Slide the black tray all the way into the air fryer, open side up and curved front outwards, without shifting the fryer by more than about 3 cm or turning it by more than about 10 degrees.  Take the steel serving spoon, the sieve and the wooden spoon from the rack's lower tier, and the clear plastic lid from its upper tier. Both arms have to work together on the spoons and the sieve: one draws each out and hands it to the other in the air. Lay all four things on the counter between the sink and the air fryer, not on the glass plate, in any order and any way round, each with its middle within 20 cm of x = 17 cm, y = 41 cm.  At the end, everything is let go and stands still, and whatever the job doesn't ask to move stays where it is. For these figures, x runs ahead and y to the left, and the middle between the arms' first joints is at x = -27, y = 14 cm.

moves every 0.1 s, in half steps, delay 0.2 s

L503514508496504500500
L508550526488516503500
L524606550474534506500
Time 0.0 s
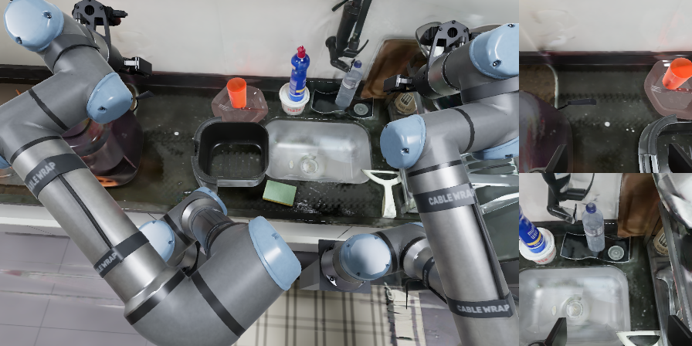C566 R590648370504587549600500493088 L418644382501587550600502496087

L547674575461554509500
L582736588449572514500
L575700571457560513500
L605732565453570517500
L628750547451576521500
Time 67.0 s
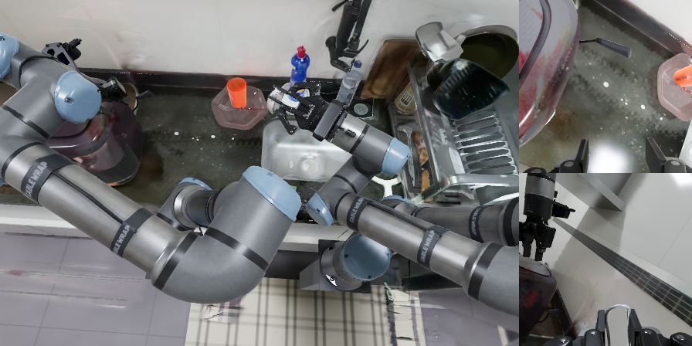C566 R506638363415493552547445569023 L413662372525591533586463536053

L711478529467520426500
L736466515452522419500
L749454502438522418500
L770440491424522417500
L716450489435518436500
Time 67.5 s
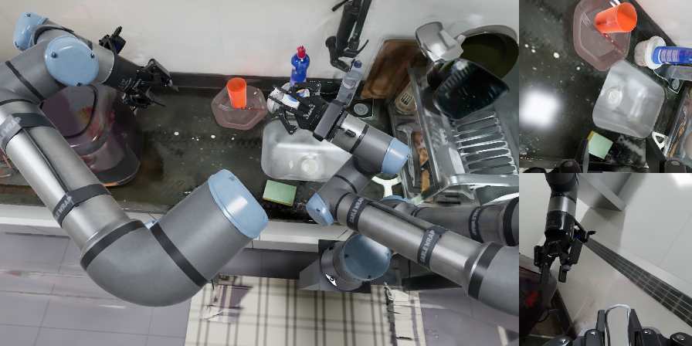C566 R506638363415493552547445569023 L447659377565575512568436536053

L713444481428516441500
L703444476424514449500
L701442474419514456500
L687446473419514462500
L659454475428512471500
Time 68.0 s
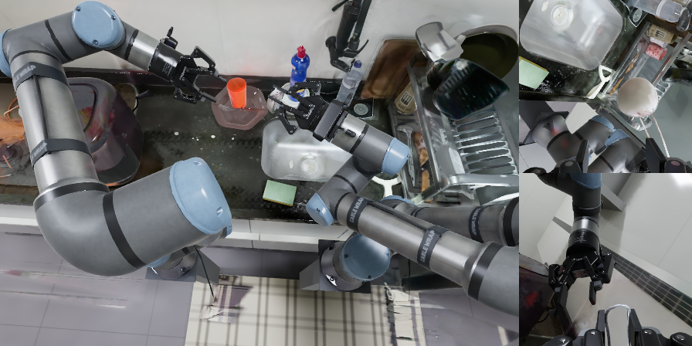C566 R506638363415493552547445569023 L481651374586547480549434556053

L619466480445508482500
L577478487463506489500
L546488493480502495500
L524494498490502497500
L512496501
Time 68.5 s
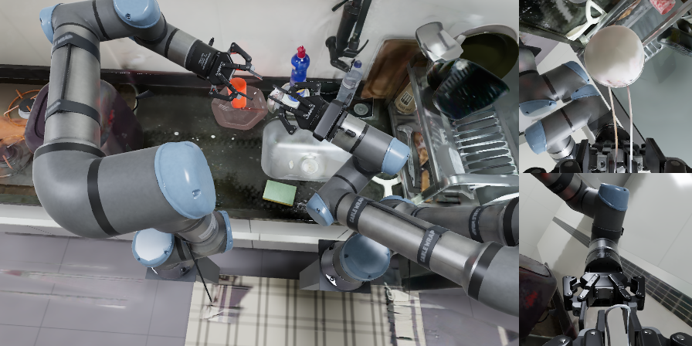C566 R506638363415493552547445569023 L501646371589528464546448572053

L506498502
hold
hold
hold
hold
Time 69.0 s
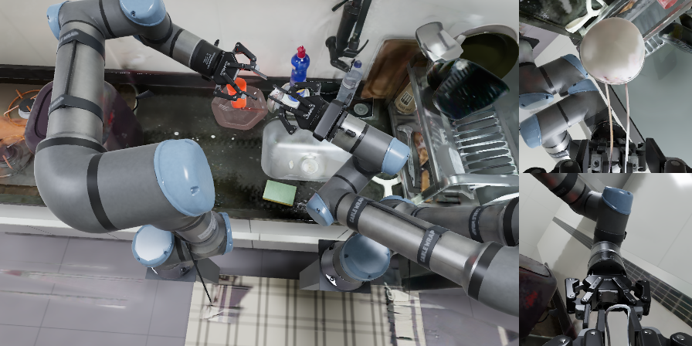C566 R506638363415493552547445569023 L502645371589527463546449573053

hold
L520506495502500502500
L559514482508498505500
L578518474510498505500
L568516475508498505500
L549510482506500504500
L527506488
L514502493
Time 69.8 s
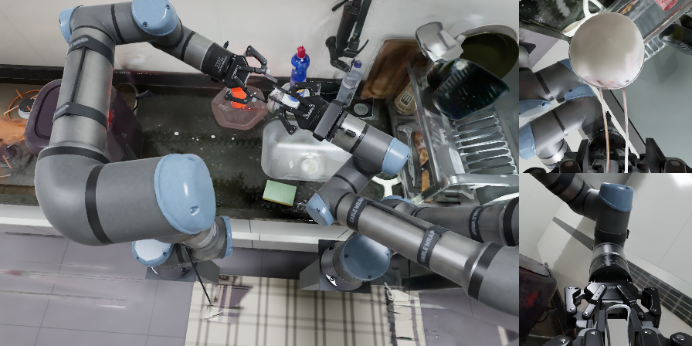C566 R506638363415493552547445569023 L510647369589530465546447572053

L506502496
L502502498
hold
hold
hold
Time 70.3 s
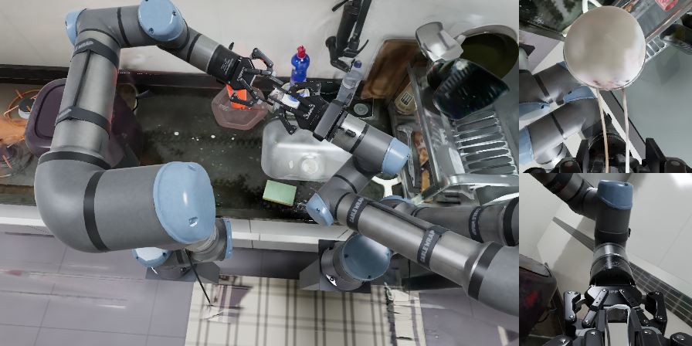C566 R506638363415493552547445569023 L512648368588531465547447571053

hold
L500500500500500500460
L500498500500500500460
L500498500500500500460
hold
L500498500500500500460
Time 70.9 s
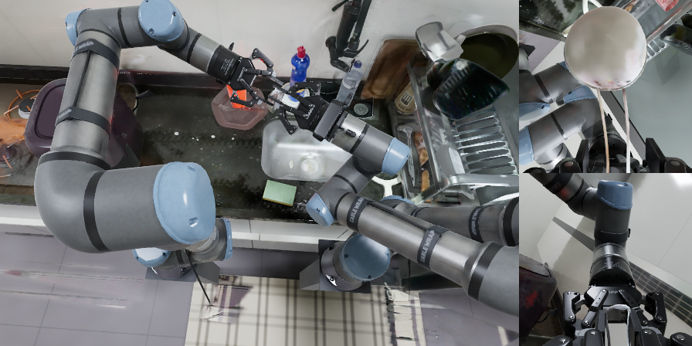C566 R506638363415493552547445569023 L512648368588531465547447571050

L500500500500500500468
L500500500500500500473
L500500500500500500473
L500500500500500500473
hold
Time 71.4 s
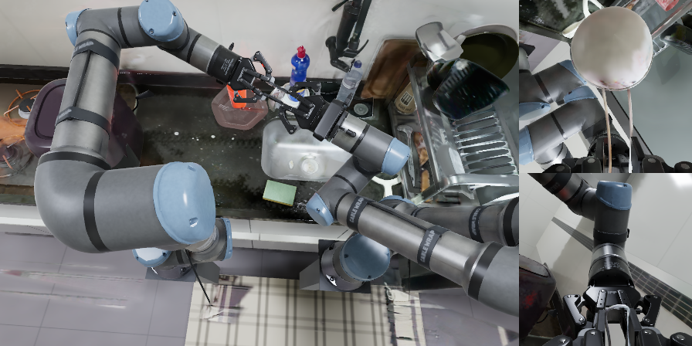C566 R506638363415493553547445569023 L512648368588530465547447571026

R500502498498500500525
R500502498498500500525
R500502500498500500525
R500502500500500500525
R500502500500500500518
hold
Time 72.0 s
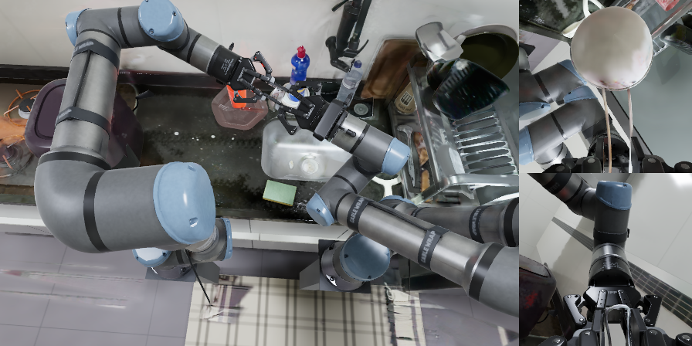C566 R506638363415493553547445569038 L512648368588530465547447571026

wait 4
R533500484
R591504447
R617508428
R602508435
R571508451
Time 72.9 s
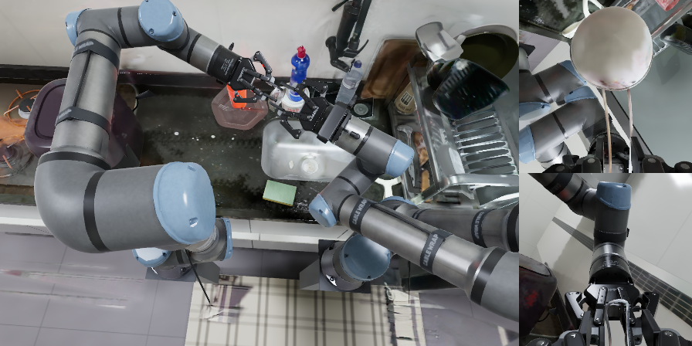C566 R512638360415493553547445569048 L512648368588530465547447571026

R540506471
R519502485
R510500493
R504500498
hold
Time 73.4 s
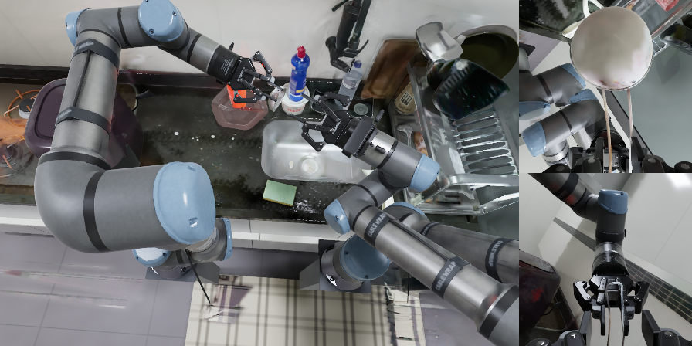C566 R520639354415493553547445569048 L512648368588530465547447571026

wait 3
L498502500
L496512498502502502490
L492530497506504504490
L487552493511508507490
L481574489513512513490
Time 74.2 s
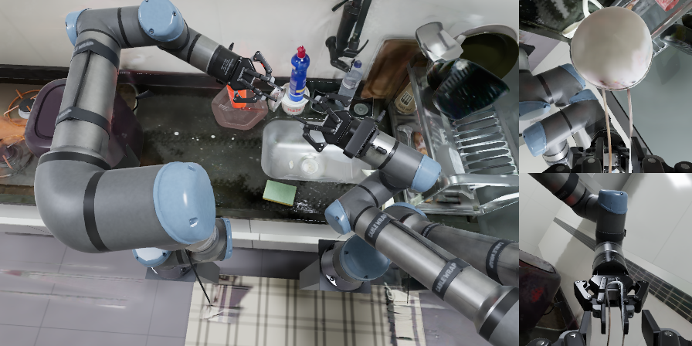C566 R521640354415493553547445569048 L512648368588531465547447571026

L475596488517516517490
L467618486522520521490
L461636487526522524490
L453654487528524528490
L447668488530526532490
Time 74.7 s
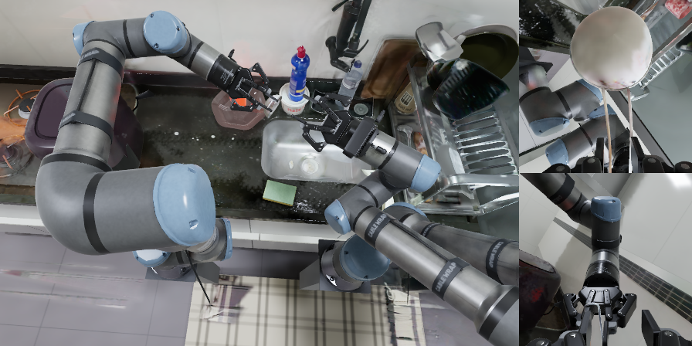C566 R521639354415493553547445569048 L509659367584539462554445563026

L439680490533526536490
L433688493537526537490
L426692497539524541490
L420694502541524543490
L414692506541522545490
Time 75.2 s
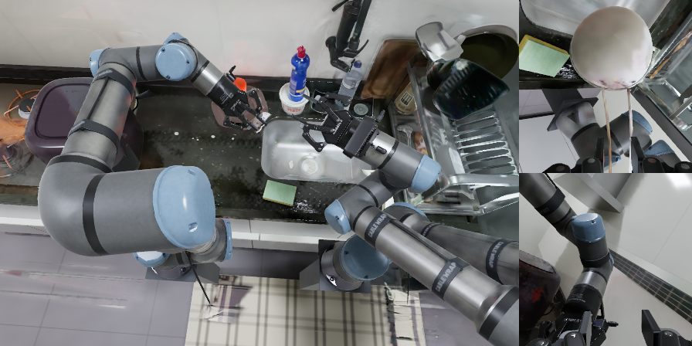C566 R521639354415493553547445569048 L500687365569561460572447544026

L411686510541520547490
L407678513542516549490
L405666515544514549490
L403652517544512549490
L403638517544510549490
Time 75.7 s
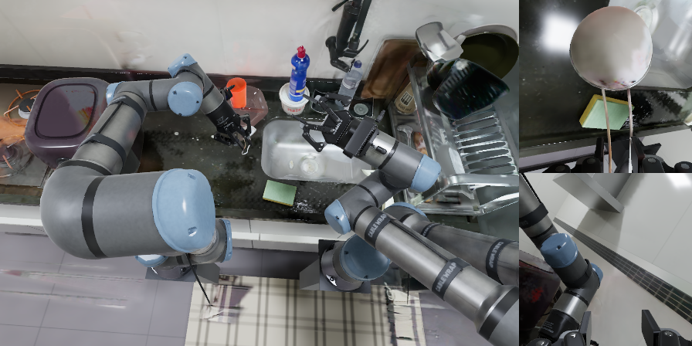C566 R521639354415493553547445569048 L487715367548582470587458525026

L403622517541506547490
L407606517539504547490
L411590514539502543490
L415574512537500541490
L420560510535500538490
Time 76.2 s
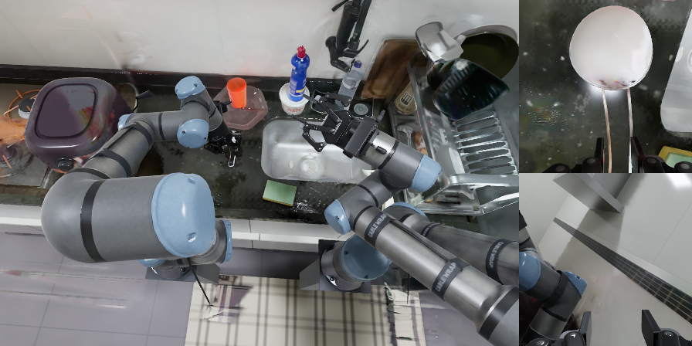C566 R521639354415493553547445569048 L474733369527595487596475515026

L428548507530498534490
L438536504526498530490
L448526504522498525490
L458518501517498519490
L470512500513498513490
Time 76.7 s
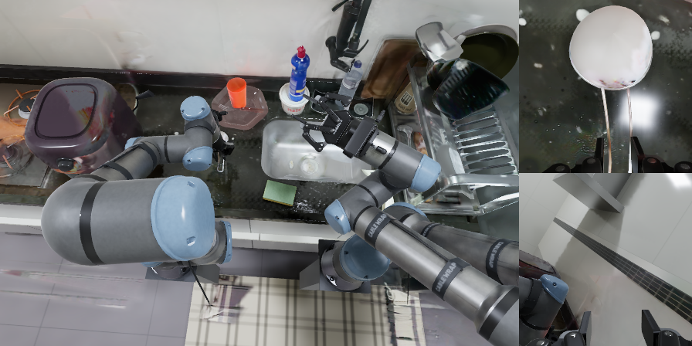C566 R521639354415493553547445569048 L463742371509600504599491512026

L480508499509498509490
L488506499504498506490
L492504499
L496502498
L498502498
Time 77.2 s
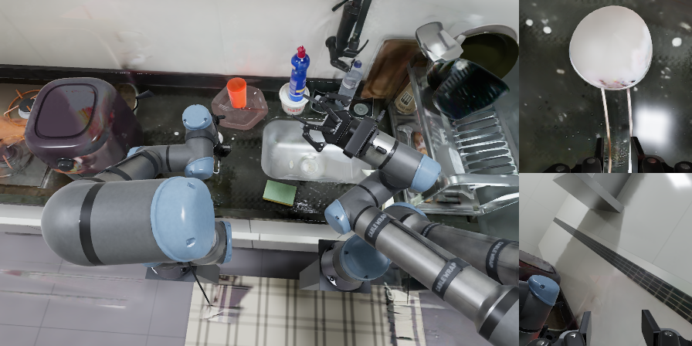C566 R521639354415493553547445569048 L459744371502599510599497513026

hold
hold
hold
hold
hold
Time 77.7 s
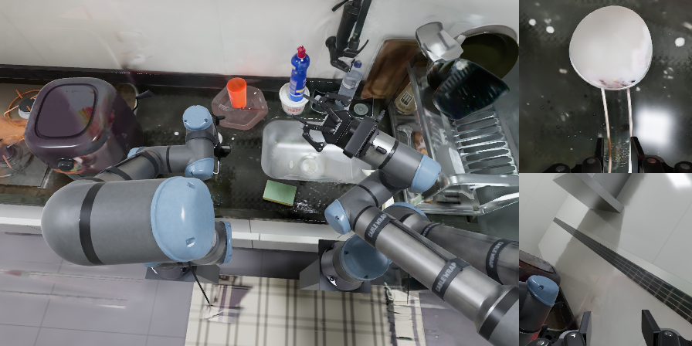C566 R521639354415493553547445569048 L458744371501599510599498513026

L500512500
L500524500
L500534500
L500532500
L500530500
L500526500
L500520500500500500528
L500512500500500500528
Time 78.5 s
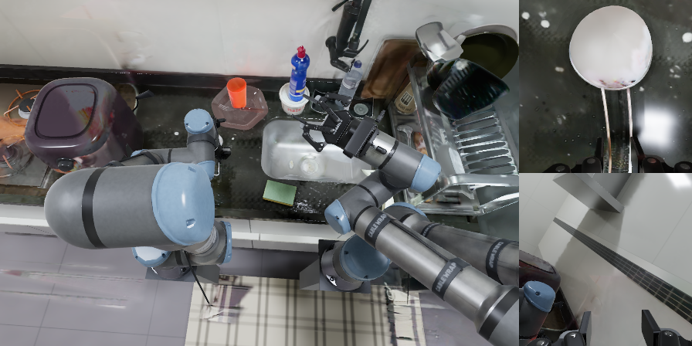C566 R521639354415493553547445569048 L458748371501599510599498513026

L500506500500500500528
L500504500500500500528
L500502500500500500527
L500500502500500500513
hold
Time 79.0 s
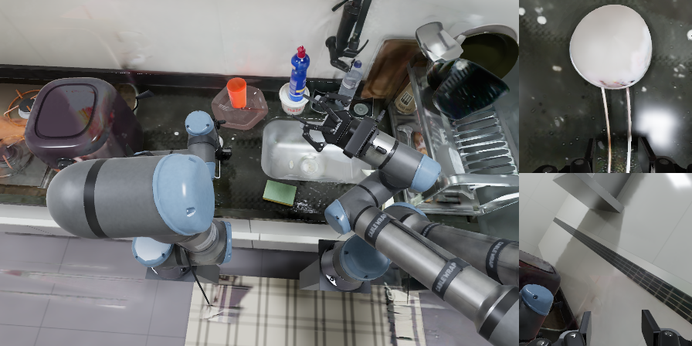C566 R521639354415493553547445569048 L458750371501599510599498513054

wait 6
L502464500
L506426498
L520394499
L534372498
L548362495
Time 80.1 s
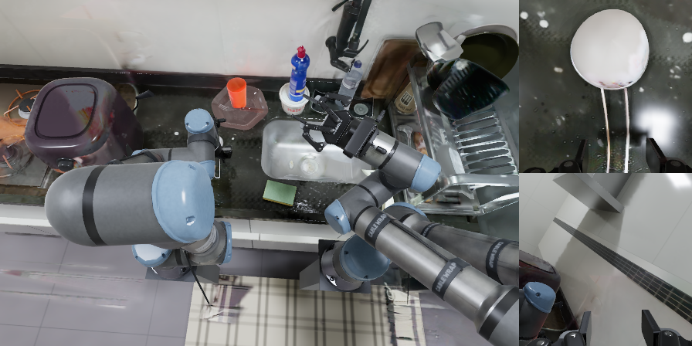C566 R521639354415493553547445569048 L459747371501599510599498513054

L556358494
L562358494
L564358493
L550392494
L534426496
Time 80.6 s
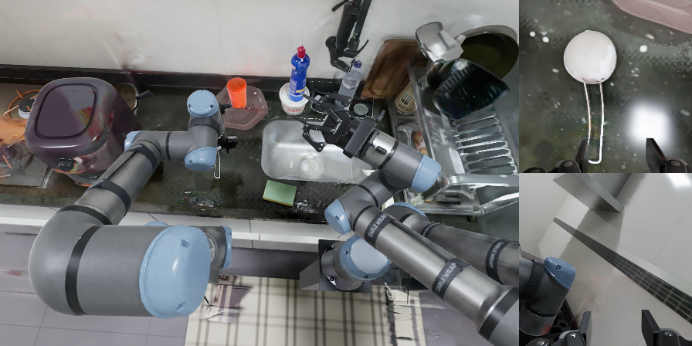C566 R521639354415493553547445569048 L466725371501599510599498513054

L520458497
L510478497
L504492500
hold
L496506500
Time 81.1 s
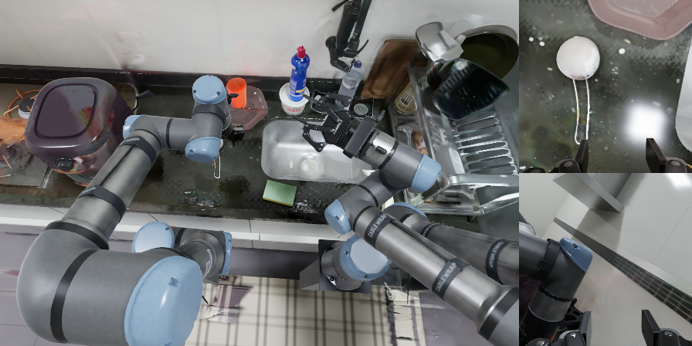C566 R521639354415493553547445569048 L471715370501599510599498513054

L496508500
L496508500
L496508500
L498506500
L498504500
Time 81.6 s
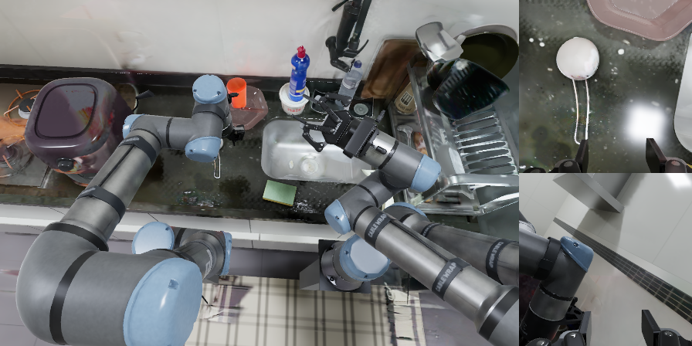C566 R521639354415493553547445569048 L471715370501599510599498513054

hold
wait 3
R500502502
R501510514500504494500
R502522530501508486500
R504538552502514476500
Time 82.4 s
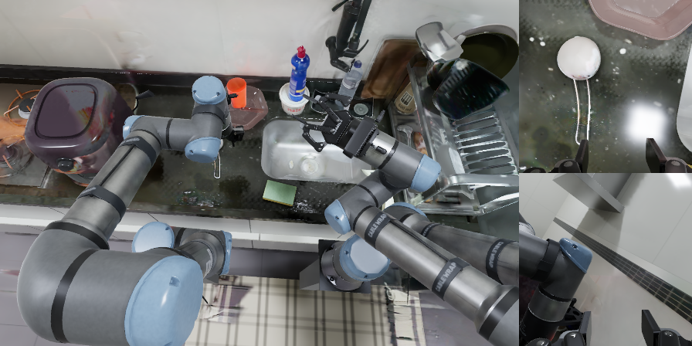C566 R521640354415493553547445569048 L470716370501599510599498513054

R507554574502520466500
R511572593503524454500
R520592609502528444500
R528612618503528432500
R541630625502528420500
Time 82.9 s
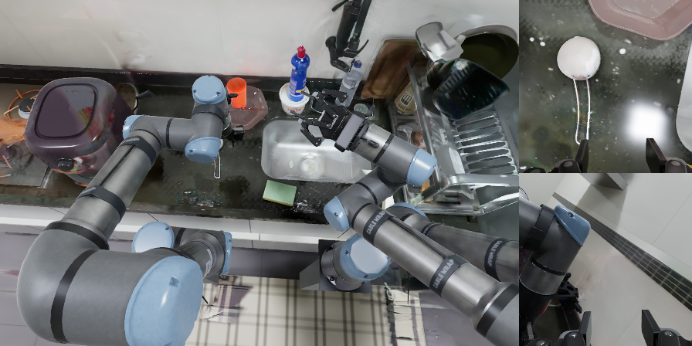C566 R521646363419504559544439565048 L471715370501599510599498513054

R557648624501526408500
R573662619499522396500
R590674610496516386500
R609680597493508378500
R626682579487500371500
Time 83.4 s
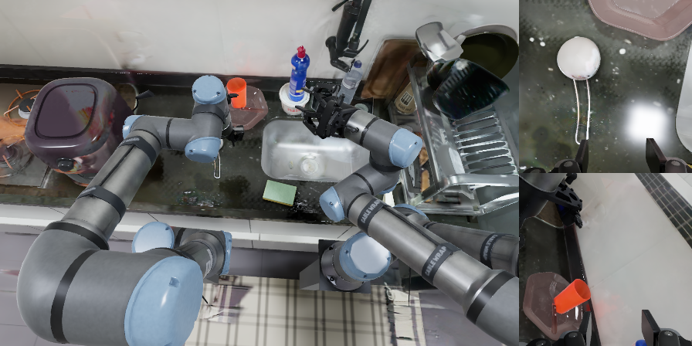C566 R529669383441539570519422559048 L471715370501599510599498513054

R643678562482490365500
R657668541474482361500
R668656522468474362500
R675638506460466362500
R680618489454458367500
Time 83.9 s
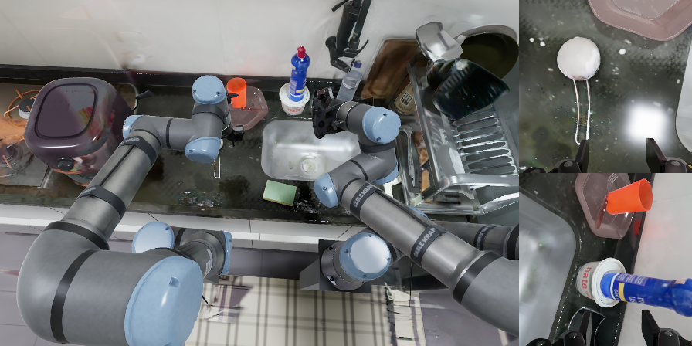C566 R547694393475571566471429564048 L471715370501599510599498513054

R679596477447452371500
R676574467441448378500
R668552462436446386500
R658534461434446394500
R646516462433448404500
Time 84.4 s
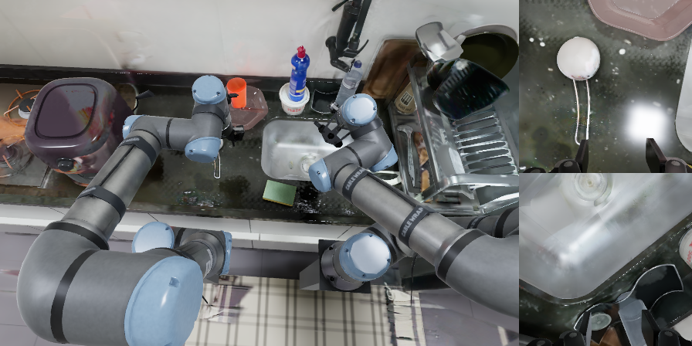C566 R576713391524587544422490562048 L471715370501599510599498513054

R630504465434452414500
R614494468436456424500
R598486473443460436500
R581484478450466445500
R563484484459472459500
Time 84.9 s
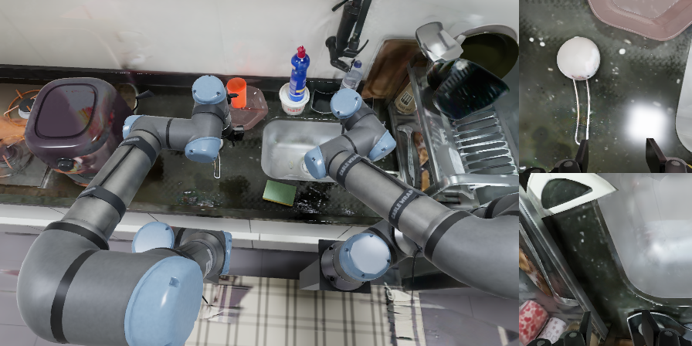C566 R595716386553581526417542537048 L471715370501599510599498513054

R543486489470480470500
R528490494481488481500
R514492497489492489500
R508494499494496494500
R502496500
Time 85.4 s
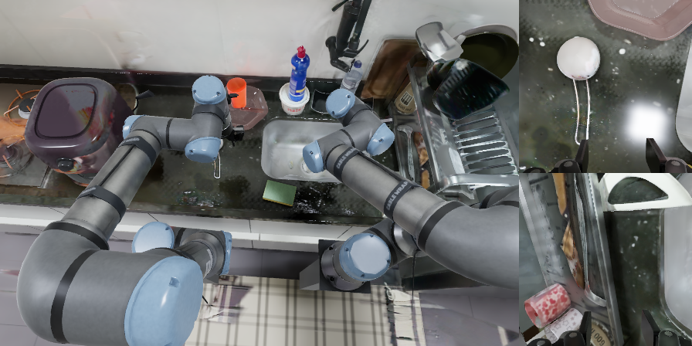C566 R604714383566573519425564515048 L471715370501599510599498513054

hold
hold
hold
hold
hold
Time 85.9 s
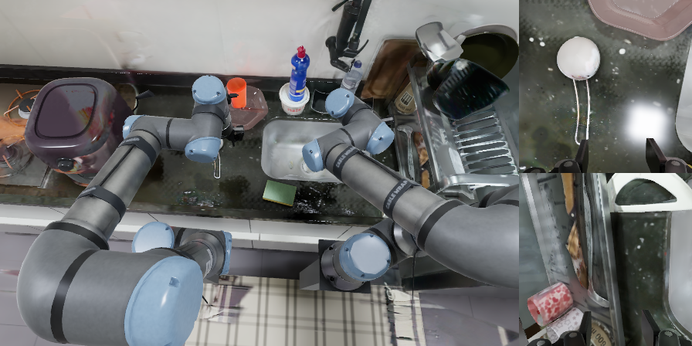C566 R604714383567572518426566513048 L471715370501599510599498513054

hold
R500500500502500500472
R500500500502500500472
R500500500502500500472
hold
R500500498500500500486
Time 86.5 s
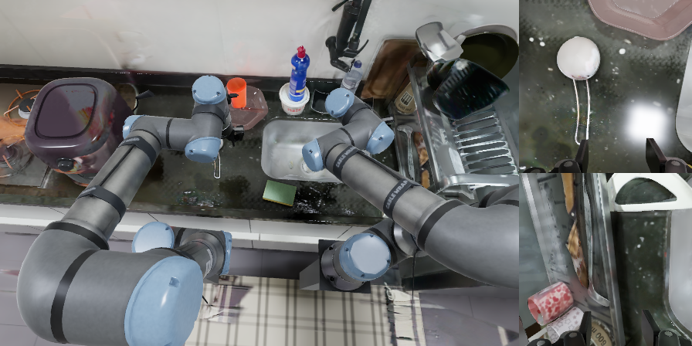C566 R604713383567572518426566513041 L471715370501599510599498513054

R500500500
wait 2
R510508503
R533524514498502502500
R566548523496504502500
R602570529494506502500
R628586529492508501500
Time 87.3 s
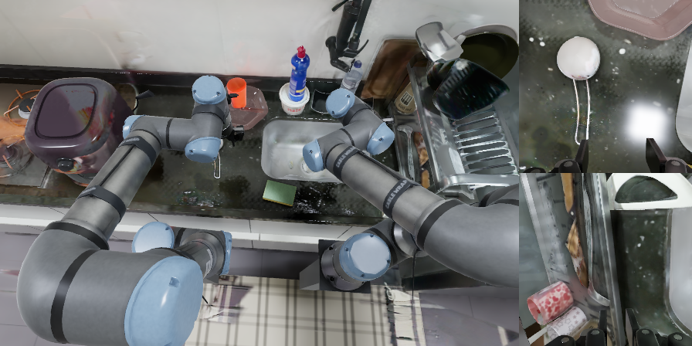C566 R606715384567572518425565513020 L471715370501599510599498513054

R638588522492508501500
R621574513494506500500
R589552506
R554532500
R530516500
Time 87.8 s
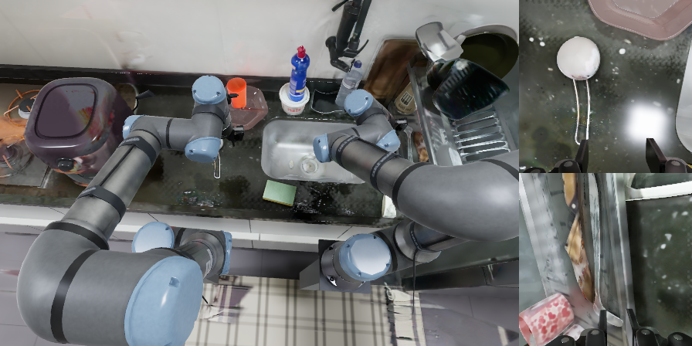C566 R622725388567573514425565514020 L471715370501599510599498513054

R514508499
R508504499
R504502500
hold
hold
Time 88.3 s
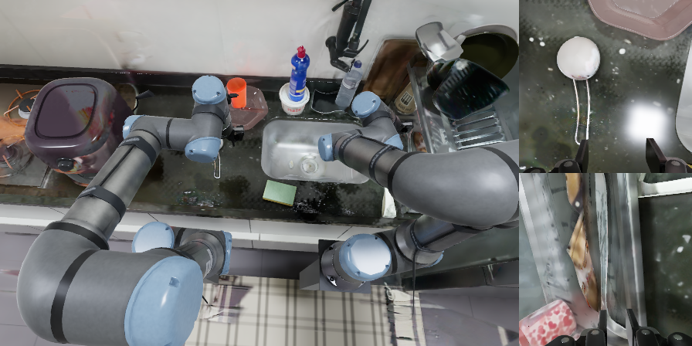C566 R627728388567573513425565514020 L471715370501599510599498513054

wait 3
R508506501
R526520504
R555540508
R579556506
R590564504
R582556500502498500500
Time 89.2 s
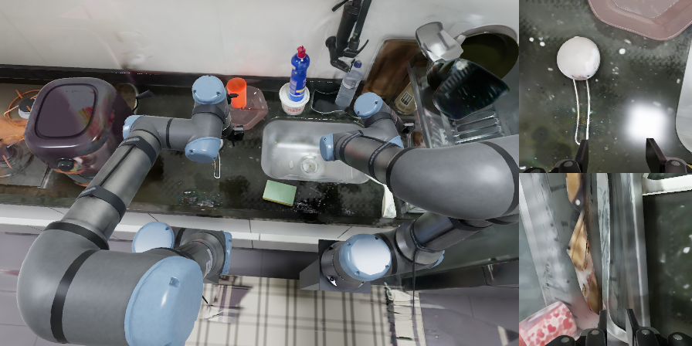C566 R631731388567573513425565514020 L471715370501599510599498513054

R560540498
R538526497
R520514499
R510506499
R504504500
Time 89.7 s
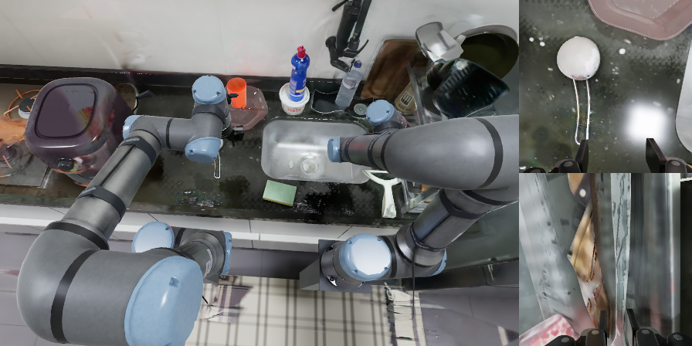C566 R642738389567573514425565514020 L471715370501599510599498513054

hold
hold
hold
hold
hold
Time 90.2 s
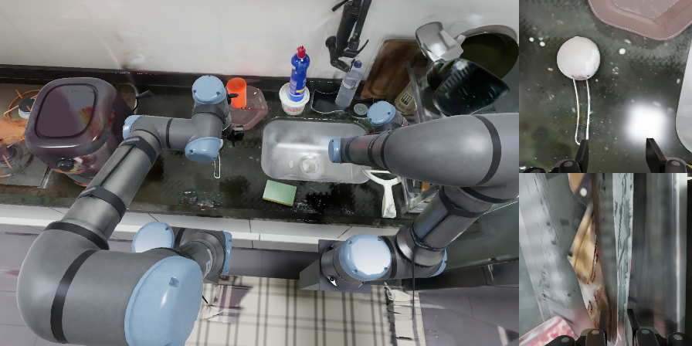C566 R642739389567573514425565514020 L471715370501599510599498513054

hold
R500496500500500500480
R500492500500500500480
R500492500500500500480
R500492502
R498494502500500500494
